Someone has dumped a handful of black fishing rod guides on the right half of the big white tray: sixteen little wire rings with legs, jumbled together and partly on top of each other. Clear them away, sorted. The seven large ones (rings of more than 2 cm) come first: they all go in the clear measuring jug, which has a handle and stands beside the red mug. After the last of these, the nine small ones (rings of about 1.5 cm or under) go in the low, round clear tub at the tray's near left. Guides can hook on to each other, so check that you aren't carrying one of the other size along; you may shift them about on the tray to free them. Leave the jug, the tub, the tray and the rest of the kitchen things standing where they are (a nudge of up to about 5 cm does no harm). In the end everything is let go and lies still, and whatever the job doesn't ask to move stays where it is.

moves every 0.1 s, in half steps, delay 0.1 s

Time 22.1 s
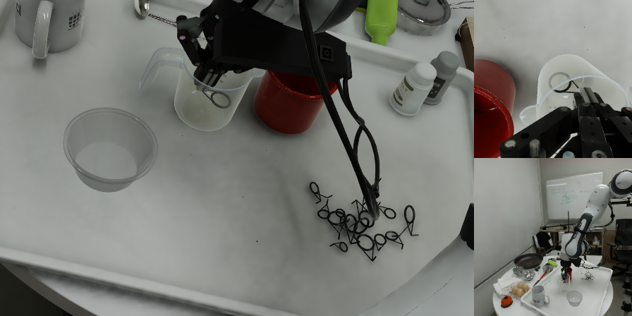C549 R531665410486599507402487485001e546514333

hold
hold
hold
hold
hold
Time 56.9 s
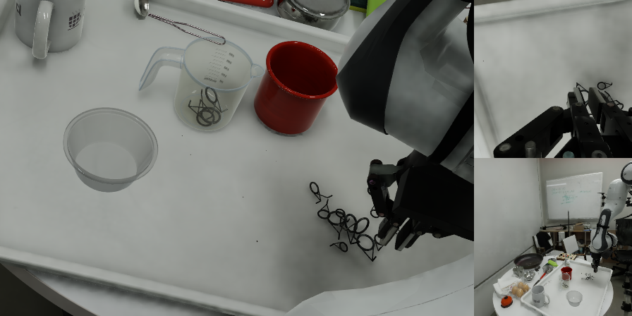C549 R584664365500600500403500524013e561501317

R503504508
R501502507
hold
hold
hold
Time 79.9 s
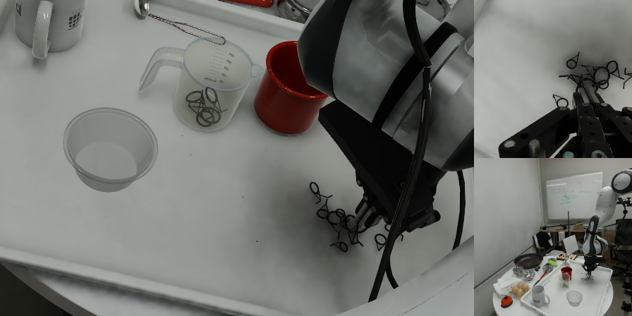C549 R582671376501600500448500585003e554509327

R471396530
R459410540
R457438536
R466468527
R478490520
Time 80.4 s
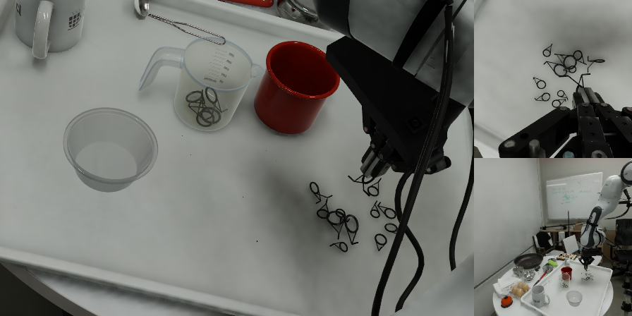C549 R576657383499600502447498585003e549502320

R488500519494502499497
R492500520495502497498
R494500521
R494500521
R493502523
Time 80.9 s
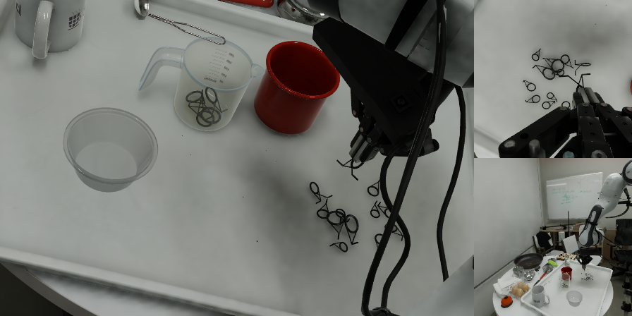C549 R573655386499600502448498585003e548501319

R495502522
R500504518
R503506513
R504508509495500497497
R505510507495500497497
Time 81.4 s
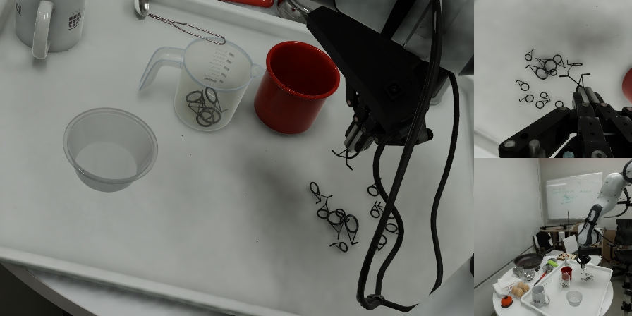C549 R572655387499600502448498585003e547501319

R505510507
R504510506
R503508504
R501506503
hold
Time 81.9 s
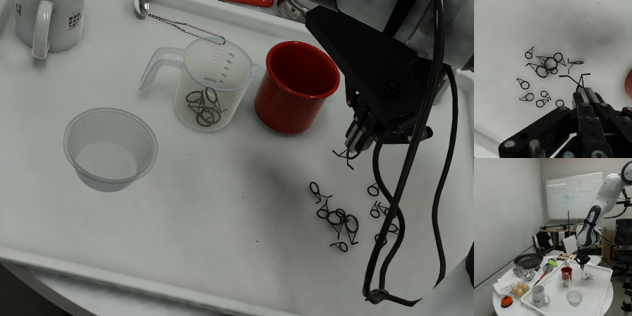C549 R573656388501600500448501585003e547502320

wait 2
R499496497
R499496497
R499496497
R499496497
R499496497
R499496497
R499496497
R499496497
R499496497
R499496497
R499498497
R497498496
R497500496
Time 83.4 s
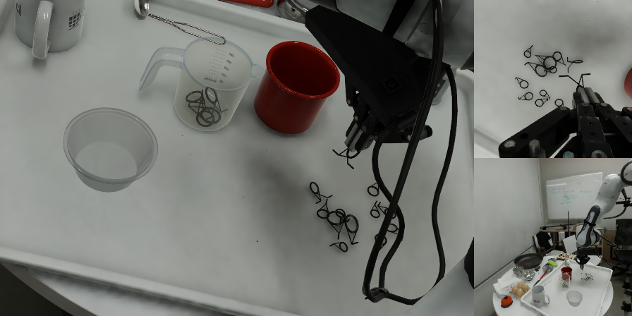C549 R573656389501600500448500585003e547503321

hold
hold
hold
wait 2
R484470510500486500497
R467440521501470498498
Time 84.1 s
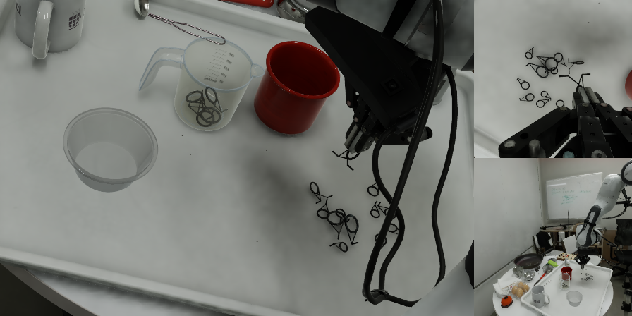C549 R573656388501600500448501585003e546502320

R442418535504456497498
R424408547505448496498
R418424550505450496498
R420448551505452496498
R432470549504458497498
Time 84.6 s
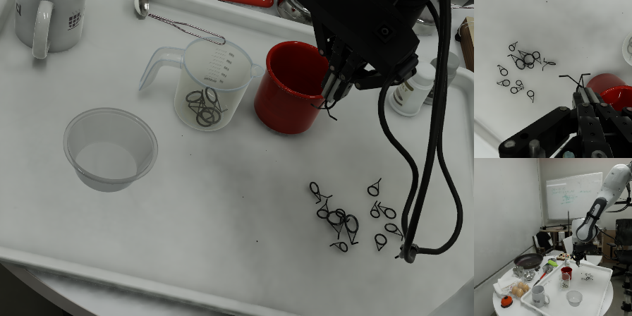C549 R559641395503600503426500567003e543497312

R435488552502458496498
R433500556502458496498
R435504557502460496498
R431512561502460496498
R426518565502458496498
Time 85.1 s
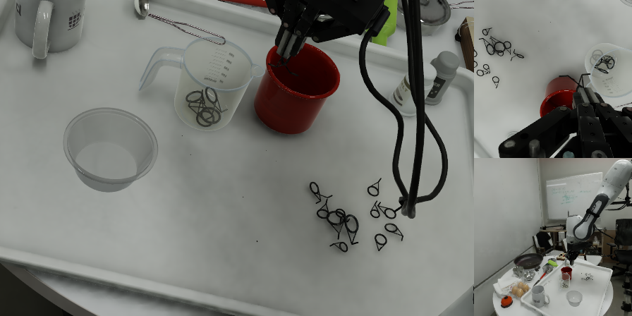C549 R545638402503600506412499548003e540497312

R431522564502460496498
R439548558502458496498
R448572554505456496498
R466572545504464497498
R483588538505470498498
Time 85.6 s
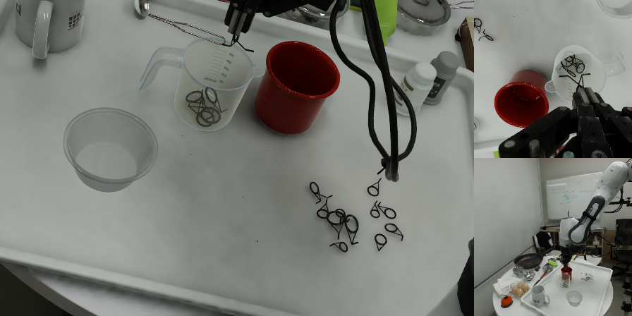C549 R533642408502600507403500526003e537500317

R496592534505476498498
R502578530505482498498
R504574527504488500498
R504566527506492501498
R502562526505494503498
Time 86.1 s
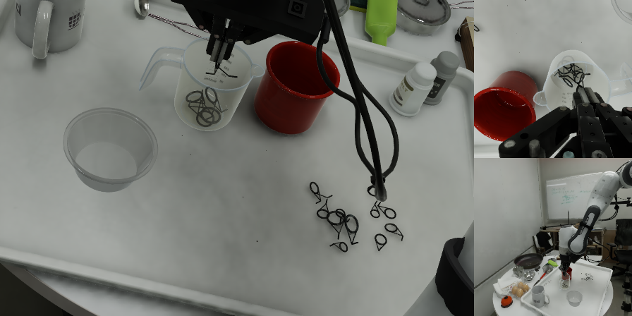C549 R533654409503600508401502517003e535506324

R501554525505496503498
R501548525505496503498
R500544527505496503498
R499542524
R500540522
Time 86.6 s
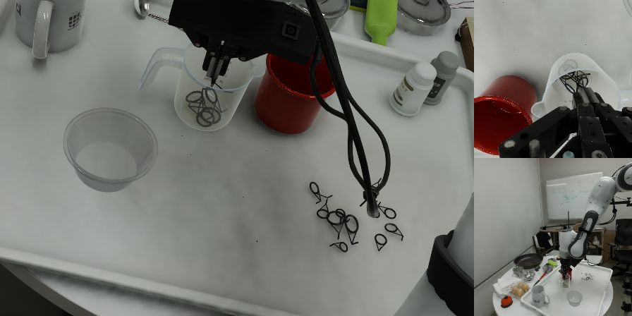C549 R533659409503600508401502516003e535510328

R500540522
R500540522
R500536522
R498532521
R498526521
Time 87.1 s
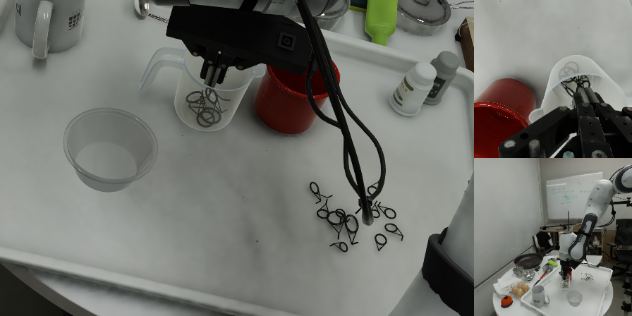C549 R533663409503600508401502516003e535512330

R498522521
R498520521
R498520521
R500520518
R500516513
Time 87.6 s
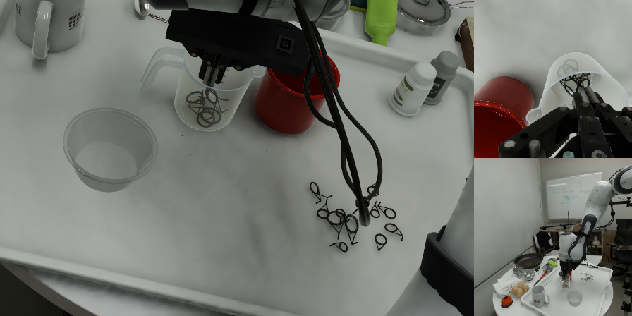C549 R533664411502599510401501515003e535513331

R499508506
R498502504
R497496501
R498494499
R499494497
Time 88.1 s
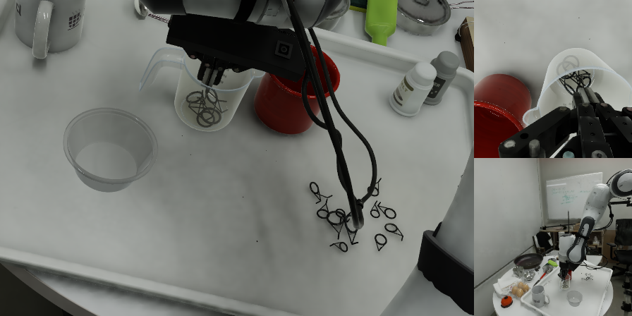C549 R533666412502599510401500515003e536515333

R500496496
R500496496
R500496496
R500496496
R500496496
R500496496
R500496496
R500496496
R500496496
R501496494
R501498494
R501500494
R500500496
hold
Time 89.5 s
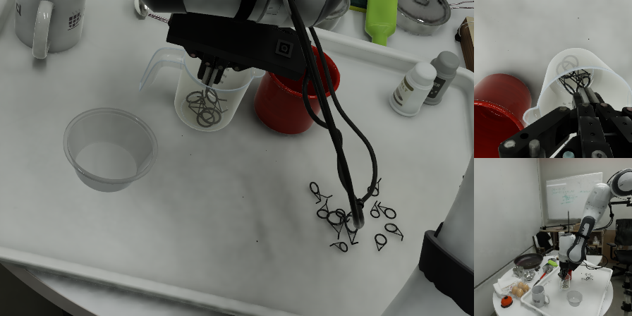C549 R533665412501599510401500515003e536515332

hold
hold
hold
R500500500498500499514
R500500500498500499506
hold
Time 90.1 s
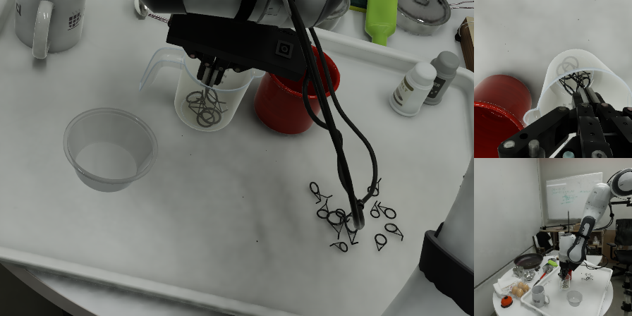C549 R533665412501599510401500515012e536514332

hold
hold
hold
hold
hold
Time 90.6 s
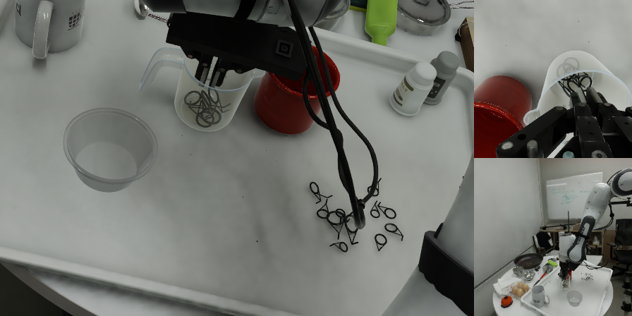C549 R533665411502600510401500515008e535514332

R500500504
R500500504
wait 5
R500480500
R500456500
R502414496500490500507
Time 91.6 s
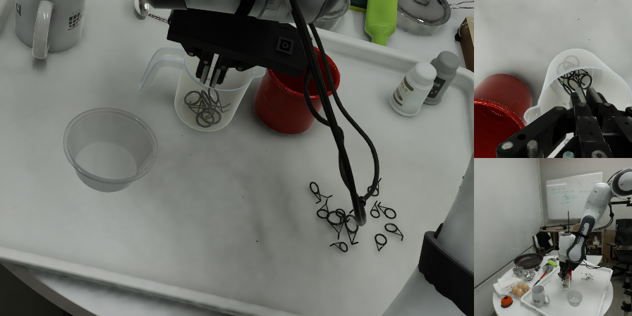C549 R533664412502600509401500515008e536512330

R506378492500480500507
R544386453497462501505
R583410412496450500500
R621456378494442499500
R637492359492438498500
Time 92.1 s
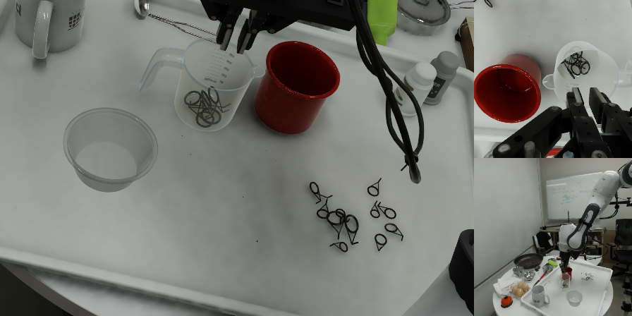C549 R541648407500600508400500495015e541503321

R637516355494436499500
R630526360496434498500
R621538373499434497500
R615548381502434496500
R594552404504442497500
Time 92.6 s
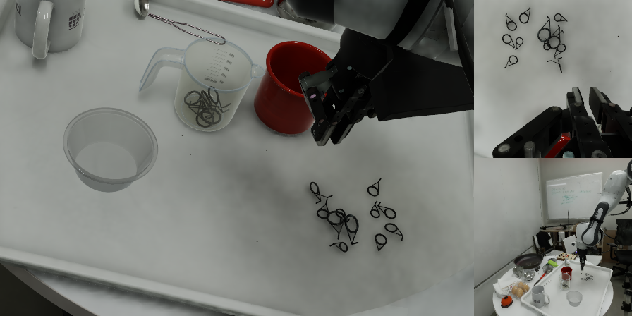C549 R567654382499600499409499458015e554499315

R576554422504448497500
R553548449504460497500
R535544466505466498500
R523536482505474498500
R517530489507480499500
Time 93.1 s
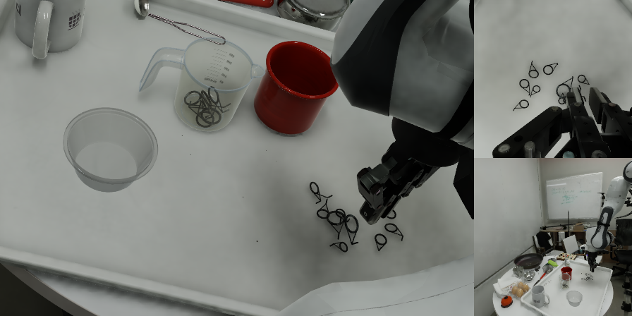C549 R579661370500600497420498440015e561500315

R511520497507486499500
R508512502507490499500
R504506505507492499500
R504504506507494499500
R504504506507494499500
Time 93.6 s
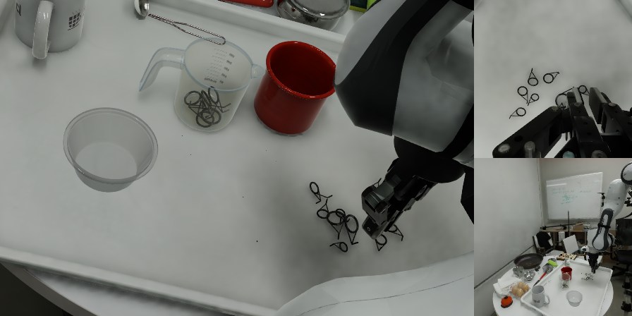C549 R580664368500600497423498436015e563502317

R504504506507494499500
R503504504506494501500
R500504500
hold
hold
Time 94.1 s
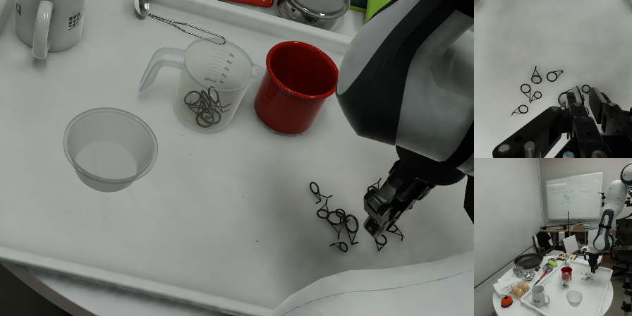C549 R581664369500600500425500434015e564502317

hold
hold
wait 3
R501518503
R500536504
R502550505
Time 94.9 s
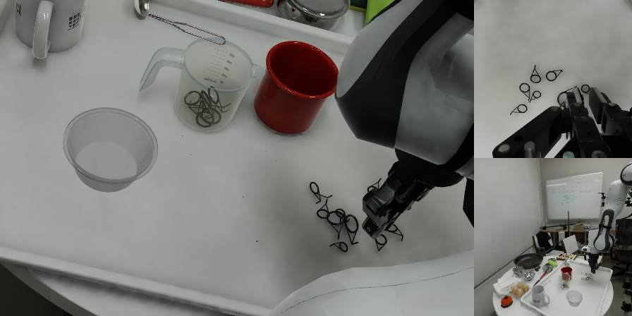C549 R580665369500600500425500434015e565503318

R501558507
R504554509
R505544512
R508532511
R510524512
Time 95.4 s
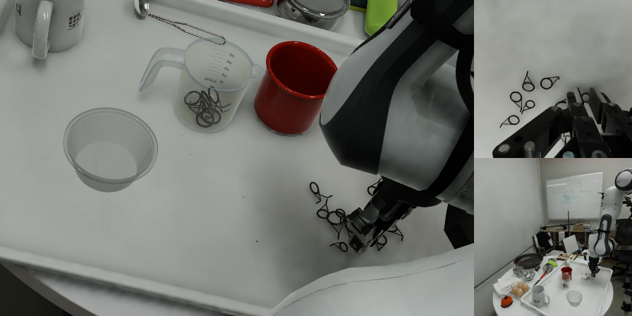C549 R579673368499600500425499434015e567508323

R508516511
R509512509
R507510508
R507508508
R507506508
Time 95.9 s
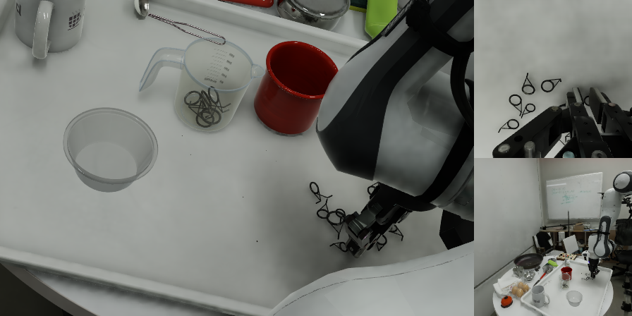C549 R579675369499600500425499434015e568510325

R507506508
R507506508
R505506507
R503506504
R499504502
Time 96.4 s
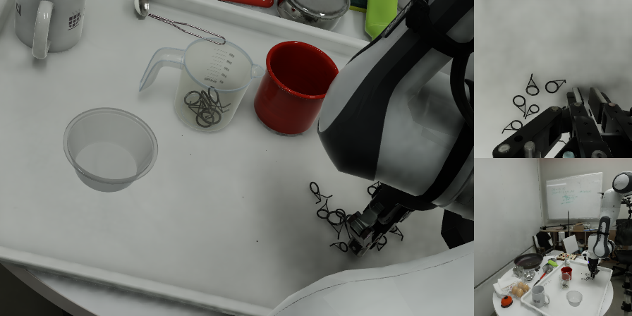C549 R581675369499600500426500433015e567511325

hold
hold
R500498500500504500485
R500498500500502500485
R500498500500502500487
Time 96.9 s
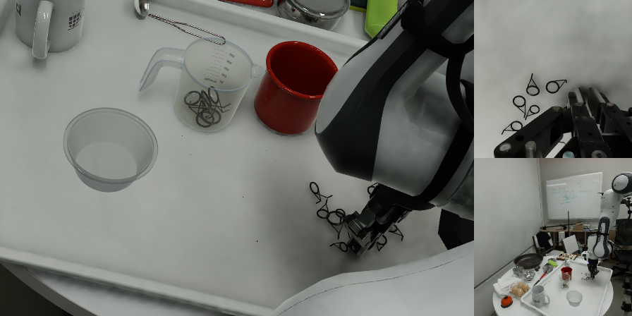C549 R580676370500600500425500434008e567511326

hold
R500490500
R500482500
R498466499
R499450497
